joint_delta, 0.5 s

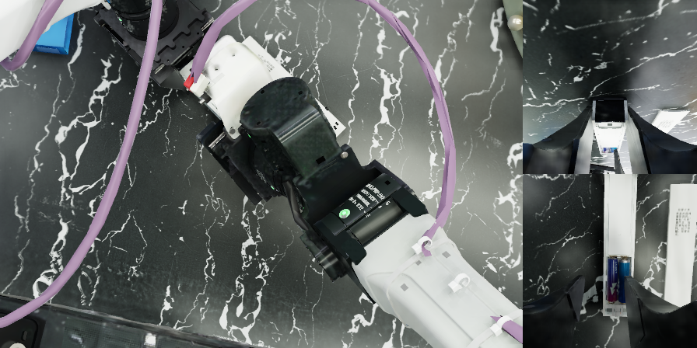R joints 50 102 56 -2 -6 -5, 269 32 40, 36 58 -73, 84 -54 -1, 40. L joints -21 123 89 -59 7 -77, 338 115 15, -7 -11 -99, 84 -55 0, 28. Camera 143 -9 767, 13 3 -99, 22 -98 0

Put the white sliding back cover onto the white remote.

R488490545468497493501 L504514487507475498490
